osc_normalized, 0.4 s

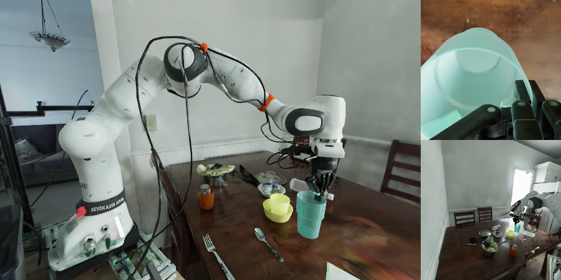R 528 -490 151, 0 -1 -100, 92 -38 0, 6. Camera -115 -600 485, 70 69 -21, 70 -72 -3

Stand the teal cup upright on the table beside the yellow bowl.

[-0.002, 0.000, 0.000, 0.000, 0.000, 0.000, 1.00]
